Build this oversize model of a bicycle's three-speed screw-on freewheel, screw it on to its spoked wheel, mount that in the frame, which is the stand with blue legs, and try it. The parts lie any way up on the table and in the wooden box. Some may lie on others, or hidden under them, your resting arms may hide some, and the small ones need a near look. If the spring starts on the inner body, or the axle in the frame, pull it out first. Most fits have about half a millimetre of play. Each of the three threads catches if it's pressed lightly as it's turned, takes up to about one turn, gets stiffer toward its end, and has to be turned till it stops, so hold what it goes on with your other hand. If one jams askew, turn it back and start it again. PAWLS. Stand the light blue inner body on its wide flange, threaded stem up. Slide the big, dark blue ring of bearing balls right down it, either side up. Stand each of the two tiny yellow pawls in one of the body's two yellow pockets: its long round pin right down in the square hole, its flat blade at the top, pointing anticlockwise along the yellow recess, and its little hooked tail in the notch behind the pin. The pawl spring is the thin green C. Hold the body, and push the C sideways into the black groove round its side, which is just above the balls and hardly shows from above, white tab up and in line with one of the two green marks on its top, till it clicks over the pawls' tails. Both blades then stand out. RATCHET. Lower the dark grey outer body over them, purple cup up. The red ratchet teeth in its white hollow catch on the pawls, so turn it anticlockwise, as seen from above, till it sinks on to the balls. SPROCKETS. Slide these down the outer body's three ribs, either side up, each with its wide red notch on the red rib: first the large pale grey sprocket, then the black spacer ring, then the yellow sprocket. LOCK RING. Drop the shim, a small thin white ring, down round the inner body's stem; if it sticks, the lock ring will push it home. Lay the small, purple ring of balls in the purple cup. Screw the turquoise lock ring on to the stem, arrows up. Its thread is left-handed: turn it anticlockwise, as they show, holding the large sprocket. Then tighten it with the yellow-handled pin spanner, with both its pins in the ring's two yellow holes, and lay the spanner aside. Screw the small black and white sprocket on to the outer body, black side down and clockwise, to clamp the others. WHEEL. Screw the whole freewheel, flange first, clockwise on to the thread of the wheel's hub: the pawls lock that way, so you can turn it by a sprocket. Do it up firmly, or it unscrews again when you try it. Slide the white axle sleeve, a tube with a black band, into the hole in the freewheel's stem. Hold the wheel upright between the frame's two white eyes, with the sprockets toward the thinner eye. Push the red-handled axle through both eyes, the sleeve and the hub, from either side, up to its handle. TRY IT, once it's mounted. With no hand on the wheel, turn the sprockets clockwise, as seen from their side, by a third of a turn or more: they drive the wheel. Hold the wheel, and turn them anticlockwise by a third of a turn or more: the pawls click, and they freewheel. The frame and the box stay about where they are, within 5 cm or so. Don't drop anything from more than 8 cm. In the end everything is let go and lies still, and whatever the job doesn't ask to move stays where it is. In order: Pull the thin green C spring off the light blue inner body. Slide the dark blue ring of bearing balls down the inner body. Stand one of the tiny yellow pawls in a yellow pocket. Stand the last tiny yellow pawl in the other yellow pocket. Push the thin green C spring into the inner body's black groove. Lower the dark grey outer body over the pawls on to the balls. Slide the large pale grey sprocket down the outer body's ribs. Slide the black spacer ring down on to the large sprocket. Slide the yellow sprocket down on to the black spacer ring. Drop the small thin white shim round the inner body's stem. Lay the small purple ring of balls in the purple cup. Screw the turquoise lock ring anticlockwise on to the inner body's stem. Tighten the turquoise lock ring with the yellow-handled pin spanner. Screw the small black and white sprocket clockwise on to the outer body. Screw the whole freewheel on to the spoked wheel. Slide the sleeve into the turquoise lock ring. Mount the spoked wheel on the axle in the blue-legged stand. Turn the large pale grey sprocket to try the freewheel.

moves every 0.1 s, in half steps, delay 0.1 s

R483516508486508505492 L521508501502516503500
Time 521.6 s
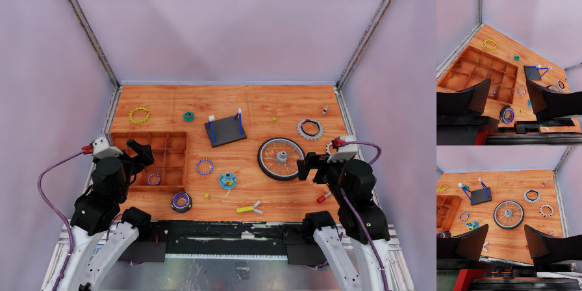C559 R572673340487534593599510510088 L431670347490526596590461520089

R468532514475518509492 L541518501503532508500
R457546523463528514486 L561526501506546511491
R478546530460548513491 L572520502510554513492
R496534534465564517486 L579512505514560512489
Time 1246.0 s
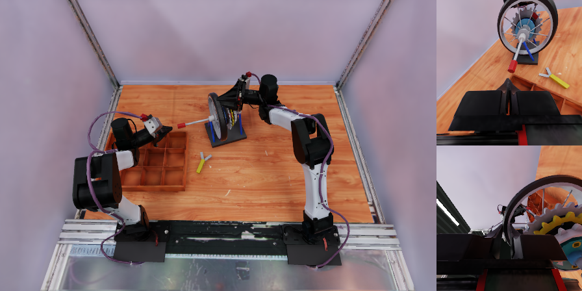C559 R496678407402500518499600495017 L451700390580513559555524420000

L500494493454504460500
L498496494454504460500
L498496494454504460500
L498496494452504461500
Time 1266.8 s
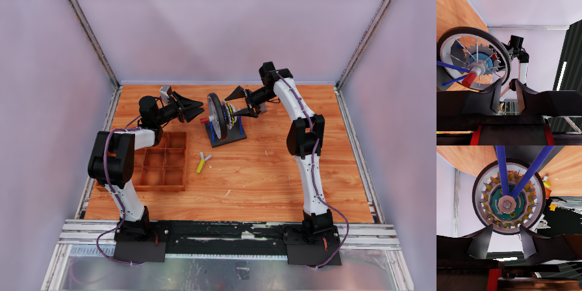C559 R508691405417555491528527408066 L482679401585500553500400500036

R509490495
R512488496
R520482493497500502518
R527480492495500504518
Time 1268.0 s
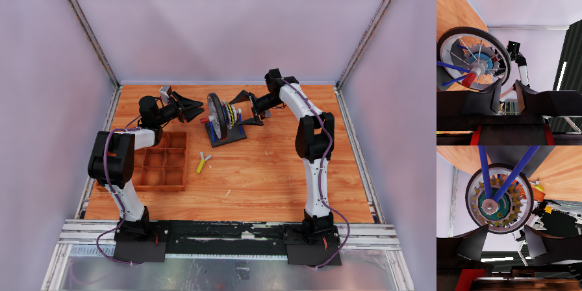C559 R513693400416554495528535411087 L482679401585500553500400500036

R514468492559498525500
R514476492557498525500
R514476492557498525500
R513472490558498523500
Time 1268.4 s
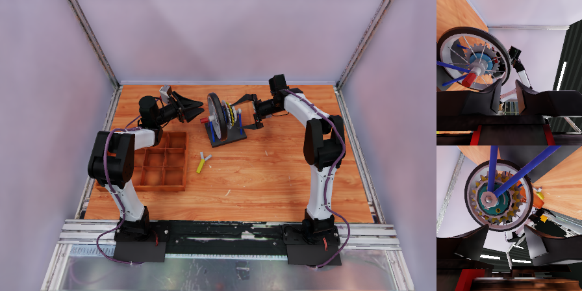C559 R514695397413548506526556421087 L482679401585500553500400500036

R511468491559498525500
R511466491559498525500
R512470493558498523500
R512472493558498523500
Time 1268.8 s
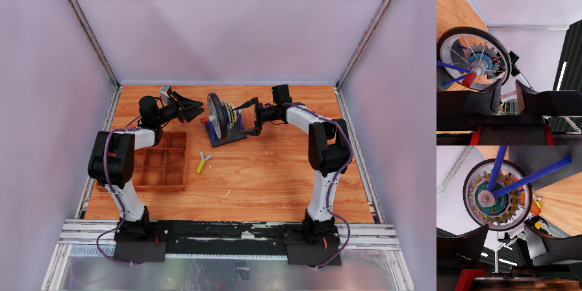C559 R514697395409540515521573435087 L482679401585500553500400500036

R514472492558498523500
R513472490560498522500
R512464493546498517500
R512462496545498516500
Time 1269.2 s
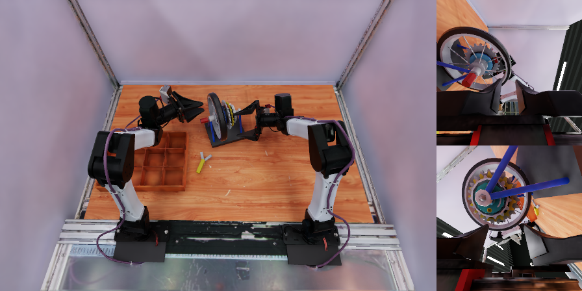C559 R515701393407529522515586451087 L482679401585500553500400500036

R512464496544500514500
R513476490541500514500
R514484489538502514500
R512486493540502512500
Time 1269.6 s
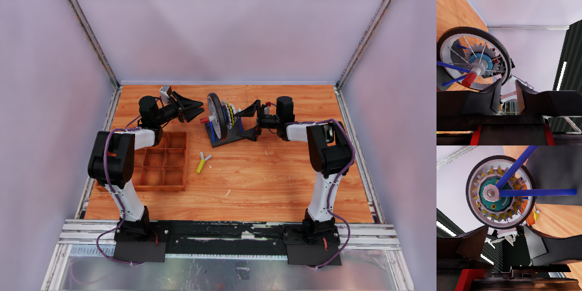C559 R515700393406521527511593466087 L482679401585500553500400500036

R512492493537502512500
R512498496527502509500
R512502496516502505500
R512500496510502503500
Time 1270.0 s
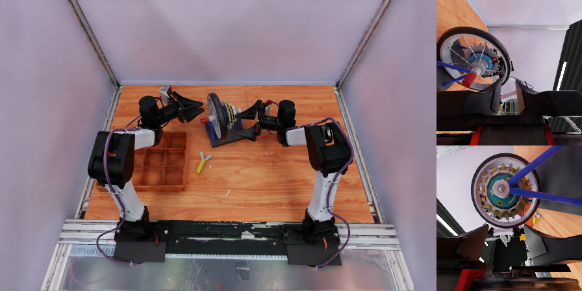C559 R515699393405512530506598480087 L482679401585500553500400500036

R512498496507502502500
R512502496
R514502495
R512504496
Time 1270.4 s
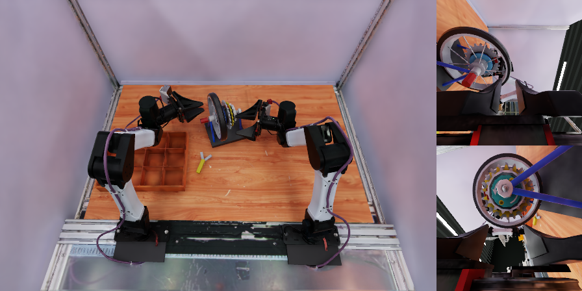C559 R515698393405510531505598483087 L482679401585500553500400500036

R508500497
R503498498
R500496497
R499498498
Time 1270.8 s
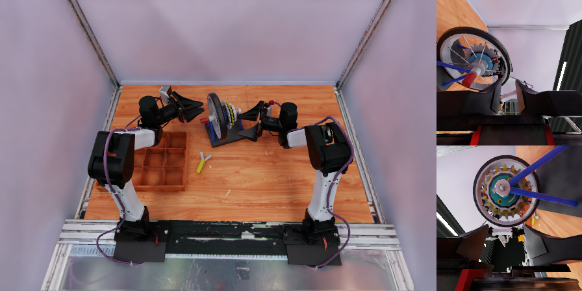C559 R517699392406510532505599483087 L482679401585500553500400500036

R499498498
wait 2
R486500505
R476502508501498502500
R476502511
R471502518
